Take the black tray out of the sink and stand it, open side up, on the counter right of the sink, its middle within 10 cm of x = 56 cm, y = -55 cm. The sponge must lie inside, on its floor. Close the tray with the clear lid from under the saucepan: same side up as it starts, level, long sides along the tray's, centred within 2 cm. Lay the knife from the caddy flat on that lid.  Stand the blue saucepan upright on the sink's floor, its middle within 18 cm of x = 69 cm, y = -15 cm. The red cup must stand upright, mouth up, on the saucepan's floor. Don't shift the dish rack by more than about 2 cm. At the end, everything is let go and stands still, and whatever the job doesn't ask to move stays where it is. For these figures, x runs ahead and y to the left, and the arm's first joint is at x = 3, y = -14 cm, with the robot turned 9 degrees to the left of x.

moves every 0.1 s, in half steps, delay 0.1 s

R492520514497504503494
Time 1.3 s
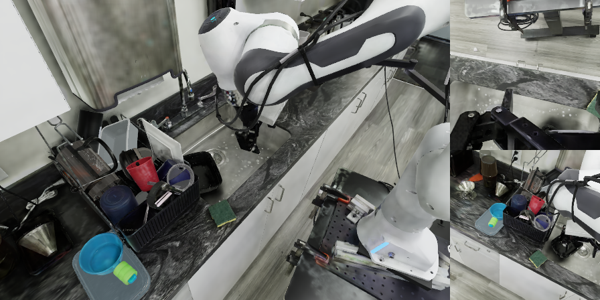C546 R530625374538592506447527420084e613526335

R483542530496508507494
R469582558492518514485
R458612581489526518490
R452634594485530523483
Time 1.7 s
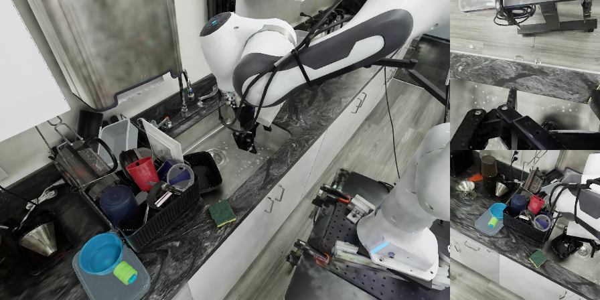C546 R527631379534594504444524421072e610527338

R446644599483532524491
R442646600484532527488
R438644599486530527500
R436642600487530530500
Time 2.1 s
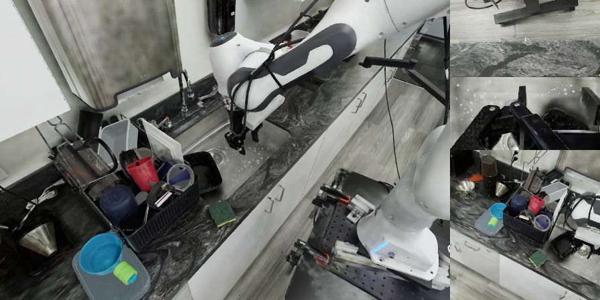C546 R521652394522597494430512430056e600530348

R433638601489530532500
R430638605490532535500
R429638609489534536500
R428640610491534537500
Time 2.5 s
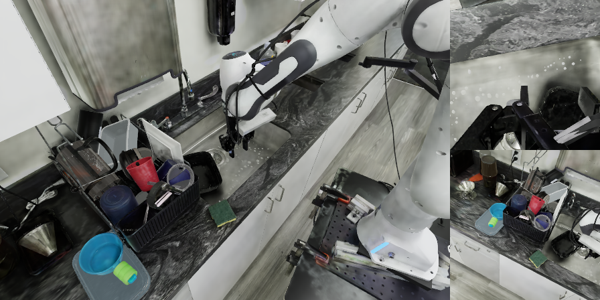C546 R513673407505599487418496442054e590538361

R428640610493536538500
R430634605493534538500
R430626596494532536500
R440598578495524530500
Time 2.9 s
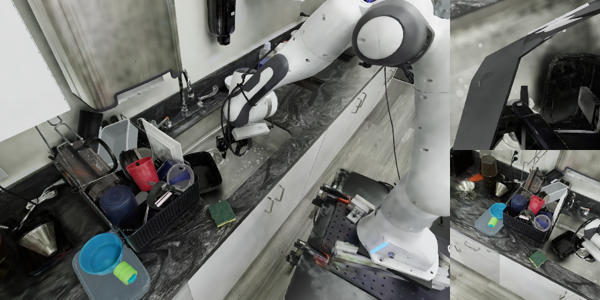C546 R506693422485598485411480458054e582549376

R446574564497520524500
R457542542499512516500
R466516525501506513500
R473500513500502508500
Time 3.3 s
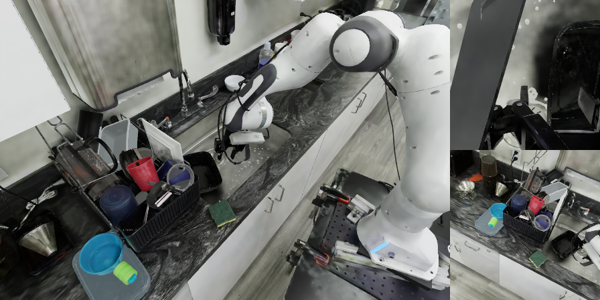C546 R501705430474596486410471467054e579560386

R479494508500502506500
R485492508
R490496507
R492498506
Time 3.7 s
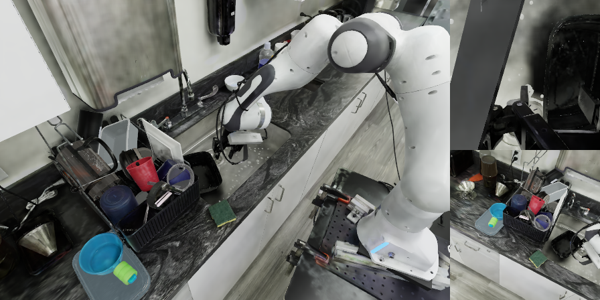C546 R499705431472595487410469468054e579561387

R494500505
hold
hold
hold
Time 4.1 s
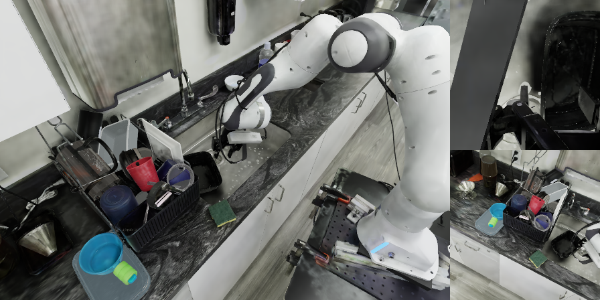C546 R498704432471595487411468468054e579561387

hold
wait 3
R493520504
R485544510
R473578515
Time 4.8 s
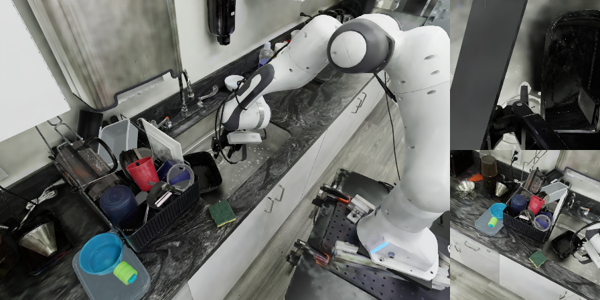C546 R498705432471595487411468469054e579563388

R463606520
R460614517
R459610513
R464588508
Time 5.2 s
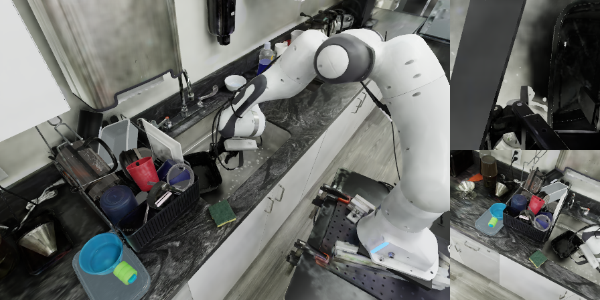C546 R495718433470594486411467470054e575572392

R471566506
R479544507503496497500
R485528508503496497500
R491516508505496497460
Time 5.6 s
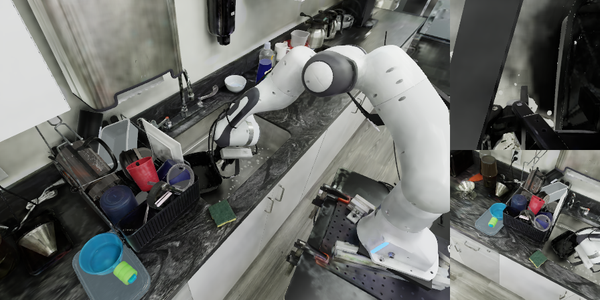C546 R491728433469594485411466471054e571582394

R496508507503496497460
R501504504504496495460
R501504502504496495460
R502504501504496495467
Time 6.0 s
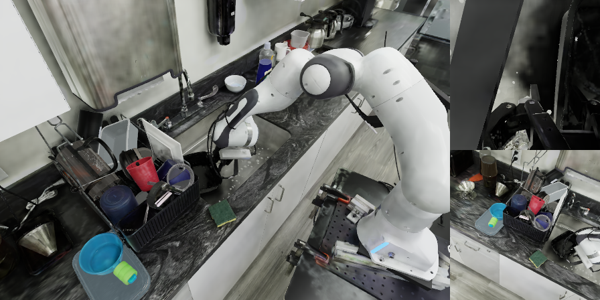C546 R490729434469594485411466471029e571584395

R502504501504496495476
R504504501504496495485
R504504501501498496490
R506504500501500496490
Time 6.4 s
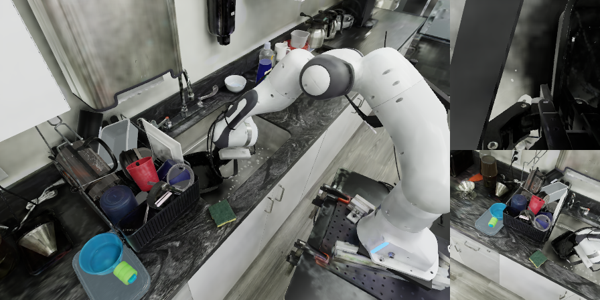C546 R489729434470594486411467468011e570584394

R507504498499502496490
R509504498
R509504498
R507504498
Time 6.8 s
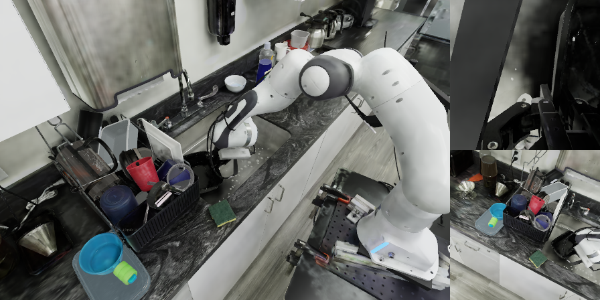C546 R489729434470594487411467467011e570584394

R507504498
R507468498
R507434498
R509410496
R512394493
R518412487
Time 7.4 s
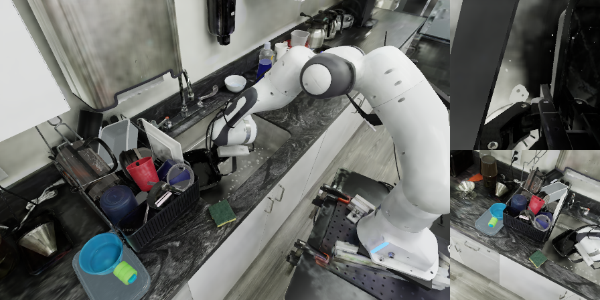C546 R487724436470594488411467467010e570581393

R524438482
R528464481495500494490
R526480481
R523488484
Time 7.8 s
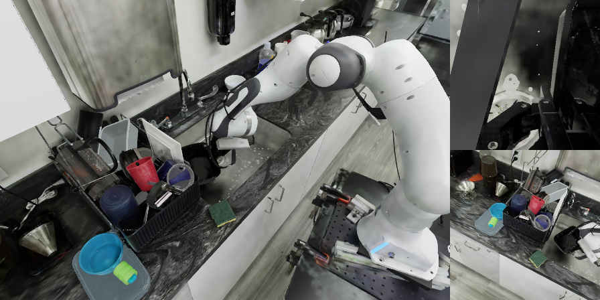C546 R488716435470595487411468468010e572575391

R514490489
R506492493
R501494498
hold
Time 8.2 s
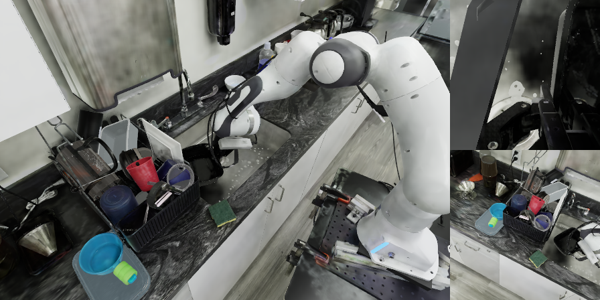C546 R490714434472595486410469468010e573572390

R497502503
R497504503
R497504503
R497504503
R497504503
R497504503
R497504503
R497504503
R497504503
R497504503
R495504503
R495504503
R496504501
R496502501
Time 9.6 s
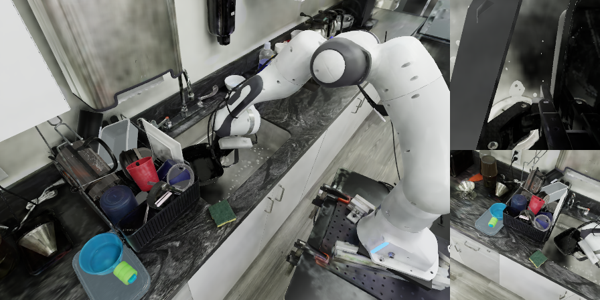C546 R491714434472595486410469468010e573572390

R496502501
hold
hold
hold
